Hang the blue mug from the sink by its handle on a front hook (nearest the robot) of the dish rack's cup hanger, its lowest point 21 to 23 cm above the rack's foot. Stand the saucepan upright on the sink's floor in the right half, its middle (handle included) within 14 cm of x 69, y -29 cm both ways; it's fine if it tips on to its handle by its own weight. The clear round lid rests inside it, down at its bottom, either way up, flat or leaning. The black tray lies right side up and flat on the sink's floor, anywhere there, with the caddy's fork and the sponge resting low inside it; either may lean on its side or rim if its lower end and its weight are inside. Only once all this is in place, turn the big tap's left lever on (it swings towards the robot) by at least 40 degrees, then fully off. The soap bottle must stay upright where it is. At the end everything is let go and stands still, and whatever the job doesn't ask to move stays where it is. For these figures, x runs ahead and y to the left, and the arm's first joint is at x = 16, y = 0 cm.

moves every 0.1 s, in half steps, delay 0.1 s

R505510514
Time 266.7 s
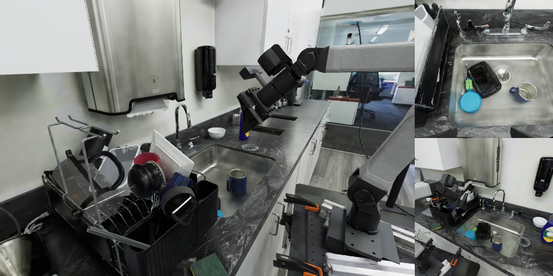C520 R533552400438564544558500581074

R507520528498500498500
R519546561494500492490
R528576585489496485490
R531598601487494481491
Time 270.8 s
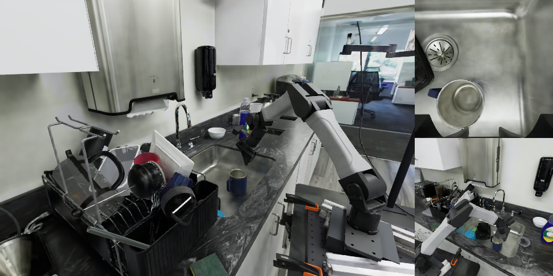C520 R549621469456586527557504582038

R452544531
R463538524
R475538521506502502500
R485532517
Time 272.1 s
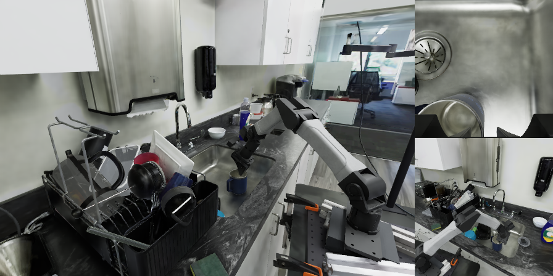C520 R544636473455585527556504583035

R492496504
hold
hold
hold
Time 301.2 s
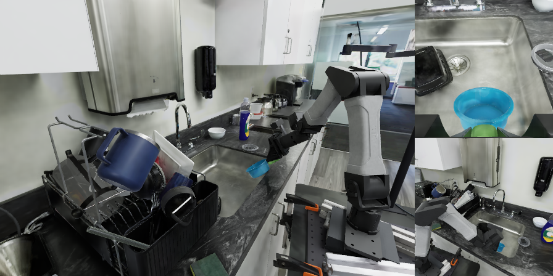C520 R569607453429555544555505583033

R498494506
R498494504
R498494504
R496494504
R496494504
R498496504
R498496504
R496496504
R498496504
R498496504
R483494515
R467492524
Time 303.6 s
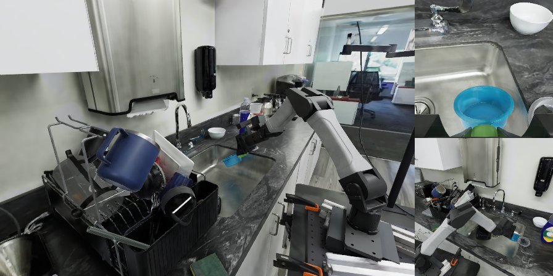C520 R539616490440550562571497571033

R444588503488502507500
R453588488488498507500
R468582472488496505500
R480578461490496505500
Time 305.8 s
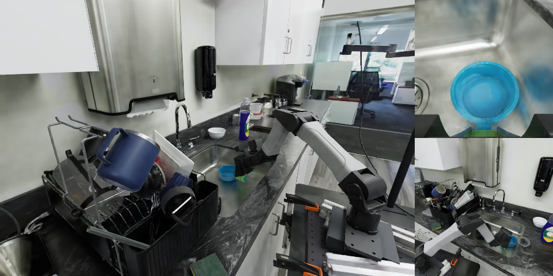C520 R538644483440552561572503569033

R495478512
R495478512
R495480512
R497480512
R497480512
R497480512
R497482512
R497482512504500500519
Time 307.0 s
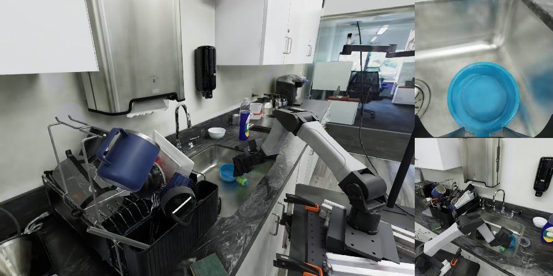C520 R538644484439551561572504569053

R498492504
hold
hold
R502504498
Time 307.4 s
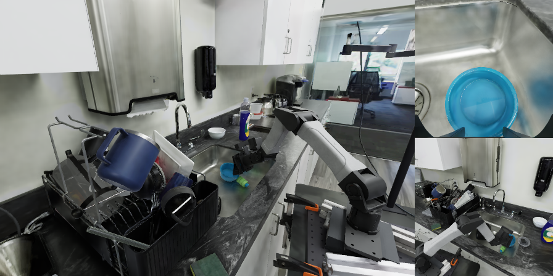C520 R538642485439551561572503569053

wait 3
R506486496
R510472491
R517442487
R527428479
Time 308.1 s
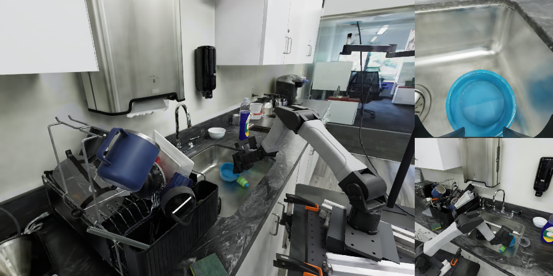C520 R538638485439551561572503569053

R536418470494504494500
R540416466487508491500
R551410471483516485500
R555404483481522483500
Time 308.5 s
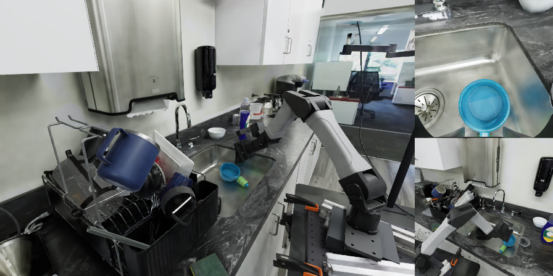C520 R540621480441555559573504568053

R561416517483530485493
R559422557491536488493
R556440581498540494495
R556460585498540496500
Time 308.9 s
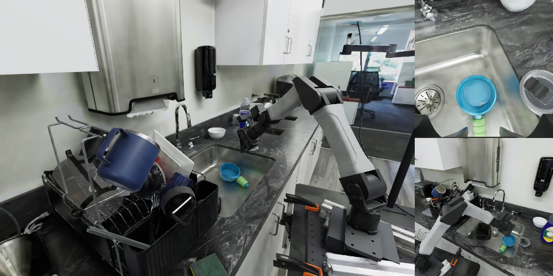C520 R547605481454566559581503559044

R545496564496532498495
R536536540490526499500
R529568513484518497500
R522576501484512499500
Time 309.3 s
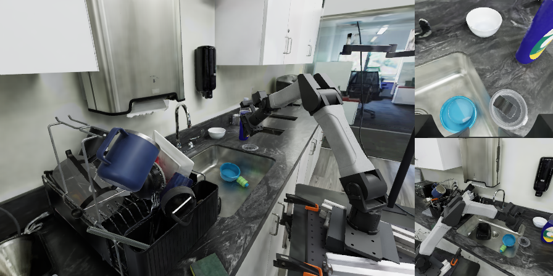C520 R551593492463563568588500548040

R518566499486508499500
R516558499488506501500
R516556501490506501500
R516556501490506501500
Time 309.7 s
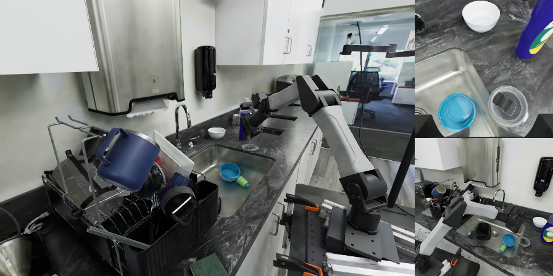C520 R551595492464565568589501546040

R514550501490506499500
R510532499494504500500
R502510500
R498494502
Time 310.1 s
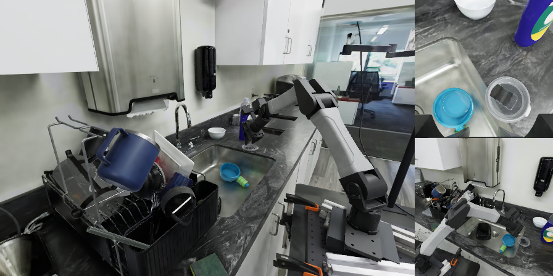C520 R554603491467568565590503544040

R498494500
R500494500
R500494500
R500494500
R500496498
R500496500
R500496498
R500496498
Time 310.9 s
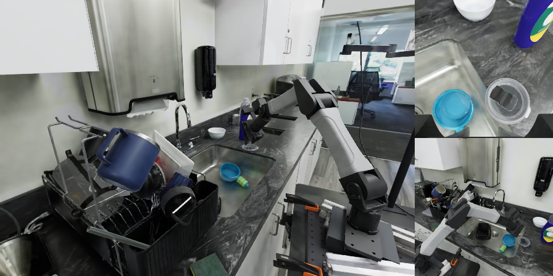C520 R553602492466567566590503543040

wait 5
R495506514
R491516528
R483530551
R479554563
R482582547494498496500
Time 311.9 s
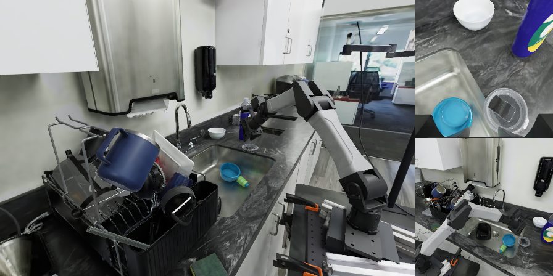C520 R552600498466565568590502543040

R488592531492498496500
R491580518494498498500
R491562515
R493540510
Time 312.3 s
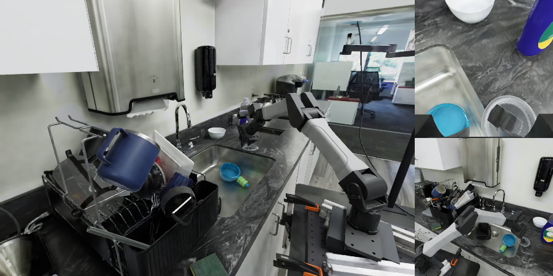C520 R550611502466567566590503543040

R495528510
R494522508
R494524508
R496524506
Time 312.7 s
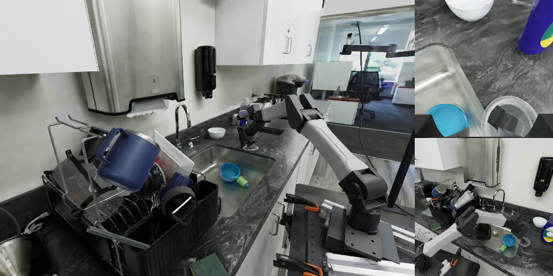C520 R550612503466567566590503543040

R496524506
R496526500
R498520498
R498510500
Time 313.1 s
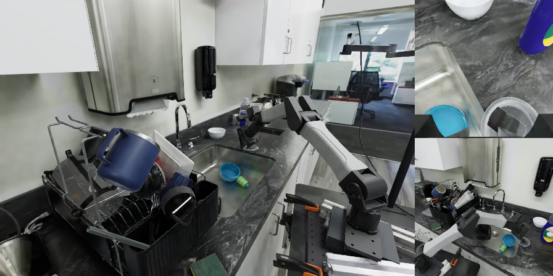C520 R550615503466568566590503543040

R496498502
R496496502
hold
hold
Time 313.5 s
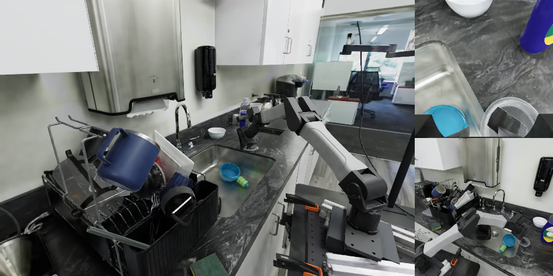C520 R550615504466568566590503543040

hold
R498500498500500500495
R498500498500500500495
R500500498500500498490
R500502498500500498490
R502502498500500498490
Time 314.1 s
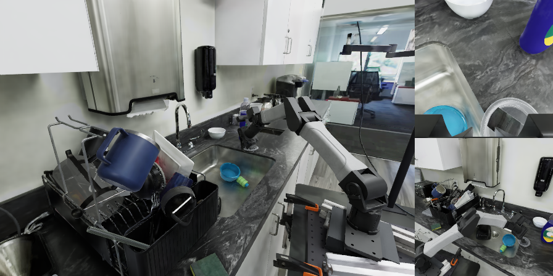C520 R550615504466567566590503543025

R502500500500500498490
R504502500500500498490
R502502500500500500495
R502502498500500500495
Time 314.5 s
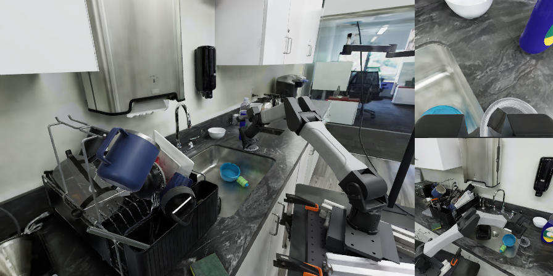C520 R550615504466567566590503543009

R500502498500500500495
R502502498498500500495
R502502498498500500495
R500502498498500500505
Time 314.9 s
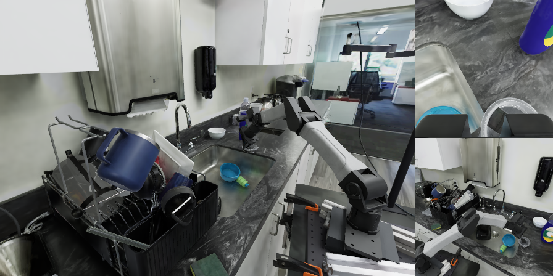C520 R550615504466567566590503543008

hold
hold
hold
R502484496
R502468492
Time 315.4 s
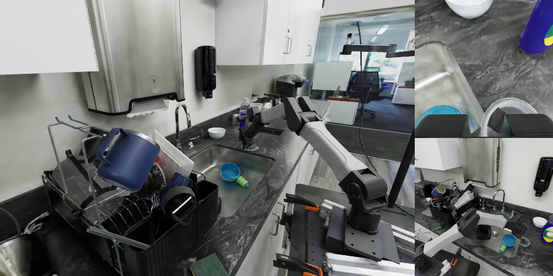C520 R550615504466567566590503543008

R491452474500498504500
R480438457501494510500
R454440430503488522500
R423444414506482534500
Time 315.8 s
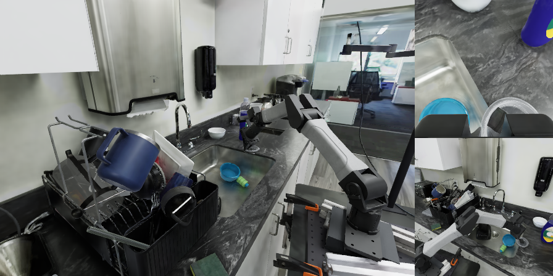C520 R550615499465569564590504544008

R403458401504478540500
R394474395500474542500
R405504409498476540500
R420526424496480536500
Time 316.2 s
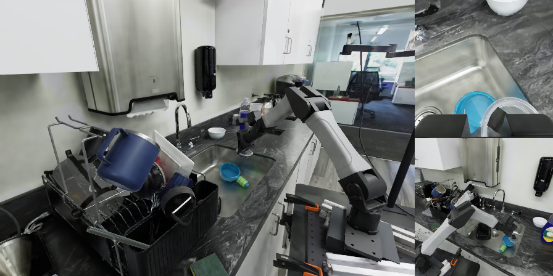C520 R538615487448559562583516554008

R439534445496486530500
R450546457493488524500
R464554462491490516500
R476560457487492511500
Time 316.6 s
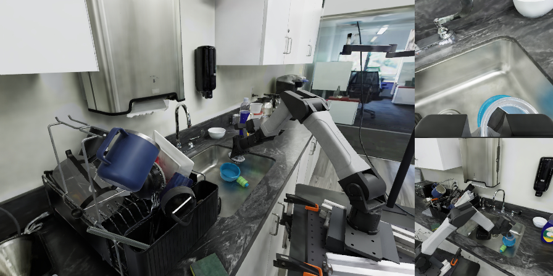C520 R528619482436548560575525561008

R484540465488496507500
R487514475492496506500
R487502483496498506500
R487500485496498504500
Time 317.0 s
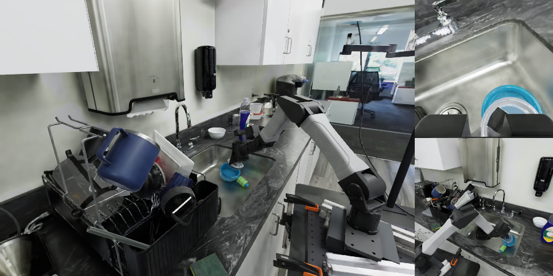C520 R527626479434549557574529561008

R489502483496498504500
R491504482496498504500
R491502484
R493498490
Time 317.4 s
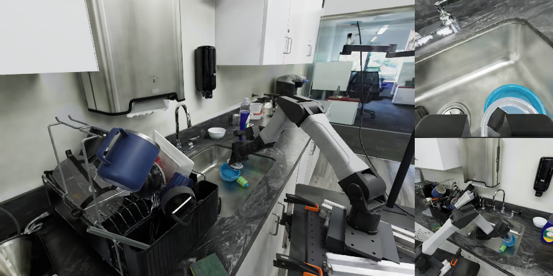C520 R526626478433549556573531561008

R496494498
R500492502
R500494502
R500494502
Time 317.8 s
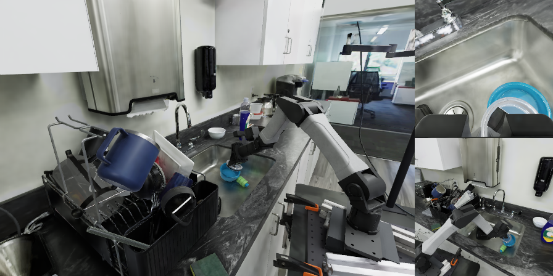C520 R526627477432549555572532561008

R502494504
R500492504
R500494504
R500494504
R500492504
R500494504
R493502512
R485510521
R476524533
R470540540
R477560527
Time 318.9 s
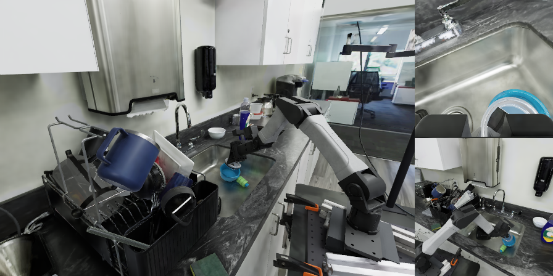C520 R524626480431546556572531562008

R485568519496502496500
R491564516496502496500
R493556518
R495550518
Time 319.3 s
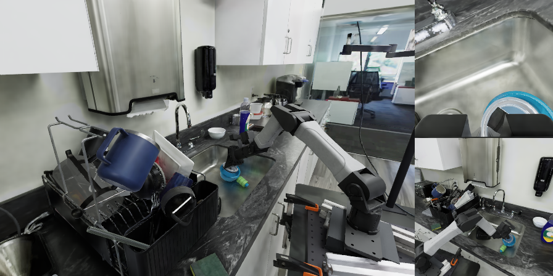C520 R521634483431547555572532562008

R495548518
R497546516
R499544514
R501534512
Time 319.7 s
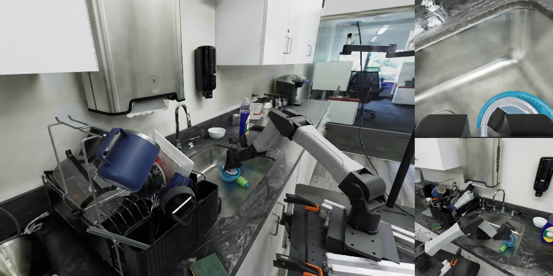C520 R520639485431547555572532562008

R501526510
R500520508
R500518508
R502518508
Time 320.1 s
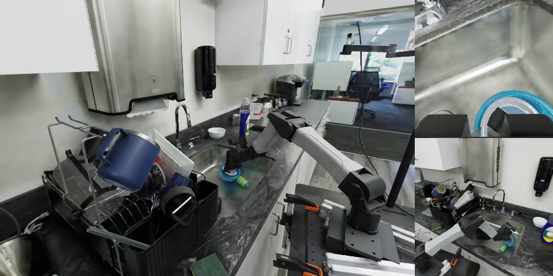C520 R520640486431547555572532562008

R502518504
R504512502
R502506502
hold
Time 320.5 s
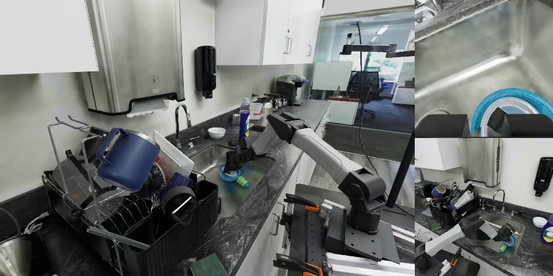C520 R520642486432548555572532562008

hold
hold
hold
R500502498500500500514
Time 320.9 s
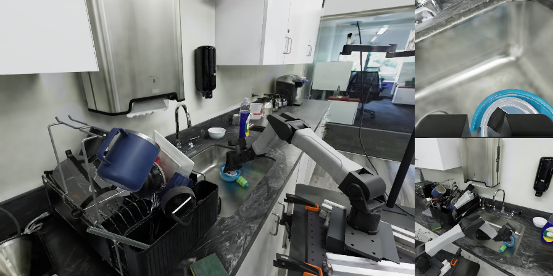C520 R520642486432548556572531561008

R500502498500500500513
R500502498500500500508
hold
hold
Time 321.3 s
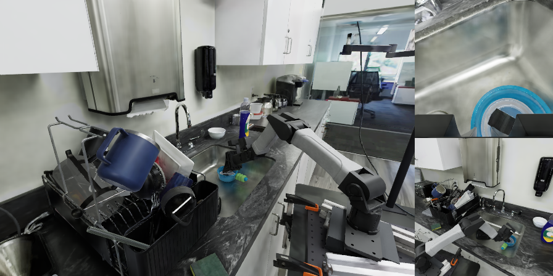C520 R520642486432548556573531561020

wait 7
R502504498
R502502498
R502502498
hold
hold
hold
hold
hold
R506492498
R510482497
R514466495
R514442499
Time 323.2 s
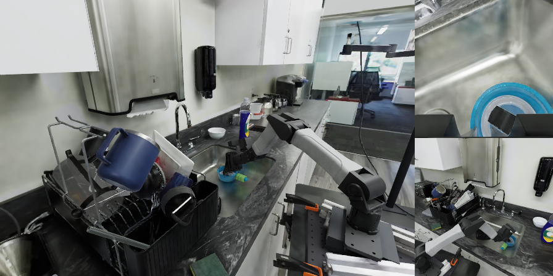C520 R521644485432549555573532561020

R516412503
R516390505506500504500
R510374507510496503500
R506368508512494501500
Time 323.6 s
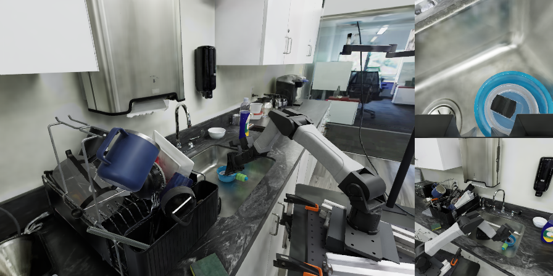C520 R523640480433553552573533559020

R477398485514480493500
R450430459513468483500
R424462434513456475495
R398476417515446471495
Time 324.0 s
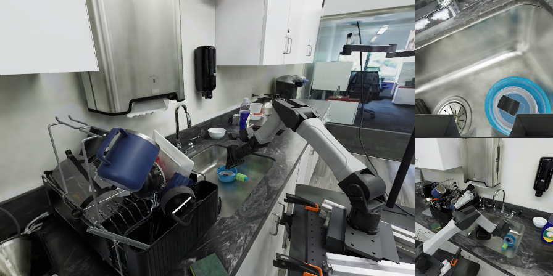C520 R522632475433558546570530564019

R390470426519444473500
R391458450525446477500
R412460473527454481500
R431476482523462483500
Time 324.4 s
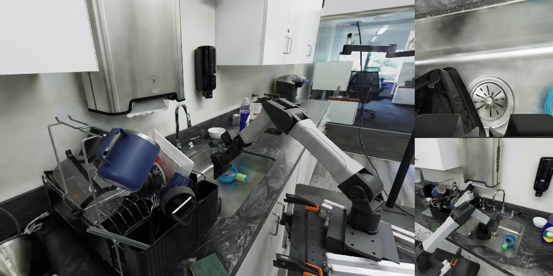C520 R506633457433570525552521583014

R457494490517474485500
R474502495511482489500
R486498507510490493500
R489488517510494497500
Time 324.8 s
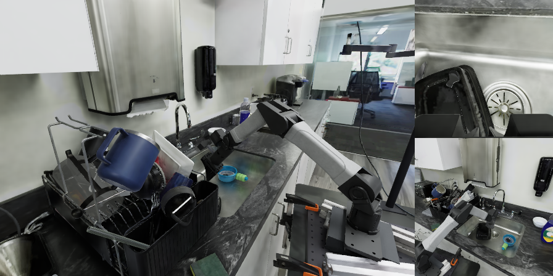C520 R500634453435574518541514590014

R489482519510496501500
R489480517510496501500
R489482515508496502500
R489482515508498502500
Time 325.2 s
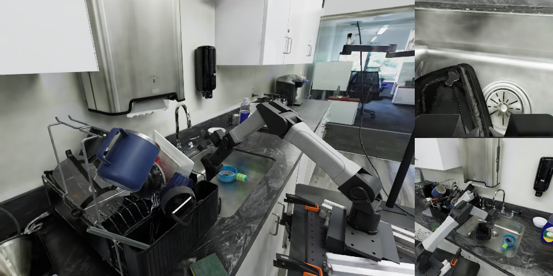C520 R500634453436574518540513591014

R491484513506498502500
R494490506
R496494502
R498496500
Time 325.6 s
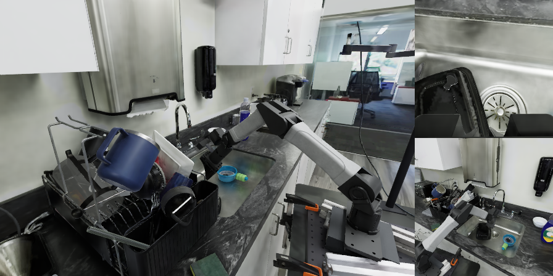C520 R499632455435573520539510591014

hold
hold
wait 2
R496512506494502506500
R493526514489502513500
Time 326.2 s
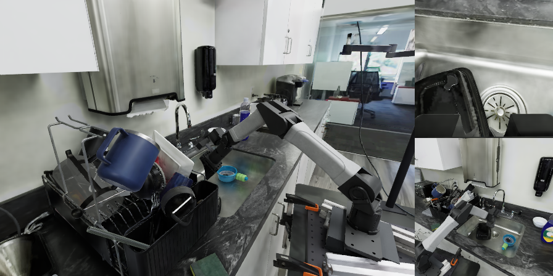C520 R498632455435573520539510592014

R491554522477502523500
R491578522467504530500
R499586526462506532500
R501580524458508534500
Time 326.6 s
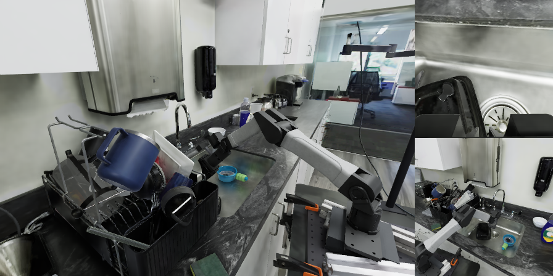C520 R494640459428567514537520591014

R490550501467506528500
R481522477475504521500
R478500471485502515500
R480496465488500509500
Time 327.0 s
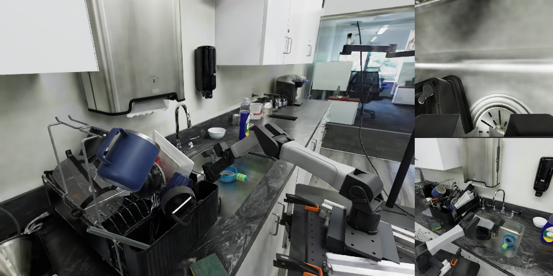C520 R493649461420560510537534586014

R492506460486500503500
R496500470488500501500
R497488488492502504500
R502486494494502504500
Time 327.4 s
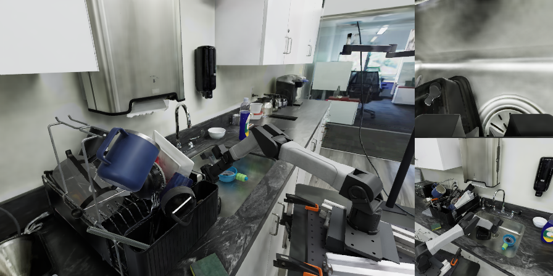C520 R491651457420559508536537586014

R502486494494502504500
R504488492494502502500
R502484498
R496476506
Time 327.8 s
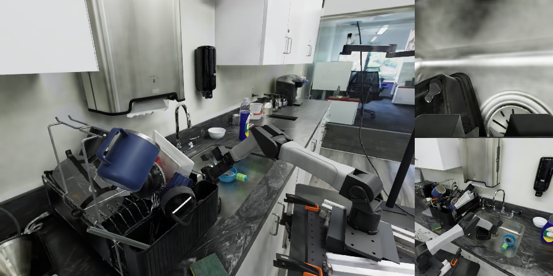C520 R492653455420560506536540584014

R495472510
R495476510
R498488506
hold
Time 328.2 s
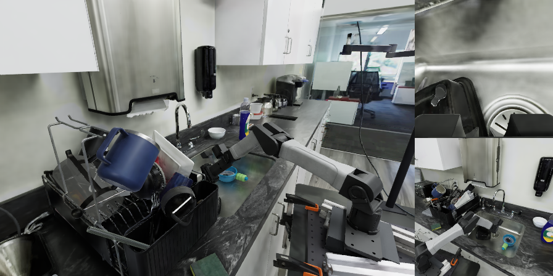C520 R491649457419558507536540584014

R504510498
R504512496
R504512496
R504506496
R502500496
R502496496
R500488498
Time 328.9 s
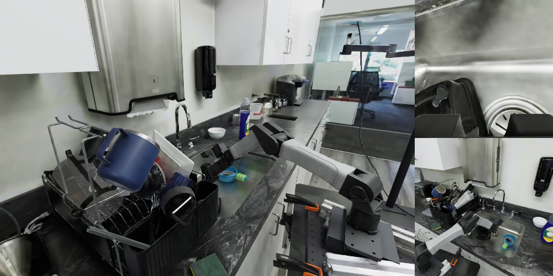C520 R491649456419558507536540584014

R500488500
R498482504
R496480506
R496482508
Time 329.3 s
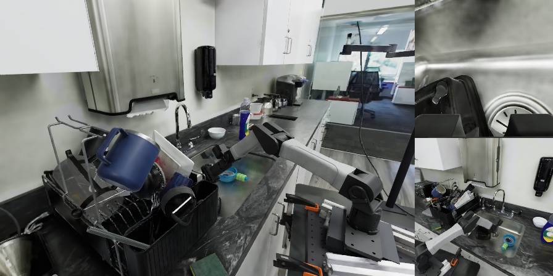C520 R492649455419558506536541584014

R496484506
R496484506
R496486506
R498488506
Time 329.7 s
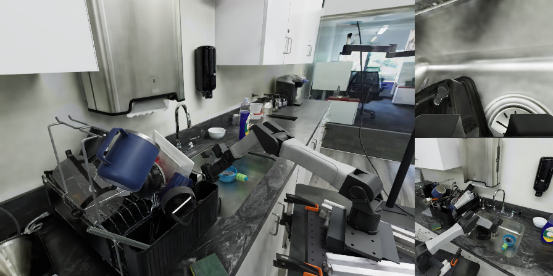C520 R491648456419558507536540584014

R500496504
hold
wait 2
R508500492498502496500
R515500481498502492500
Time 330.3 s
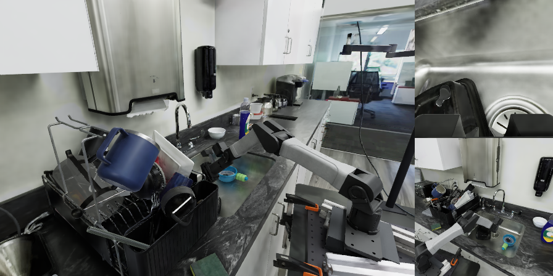C520 R491647456419558507536540584014

R524500469495506488500
R528500462495506486500
R528504458495508484507
R526508459495508482507
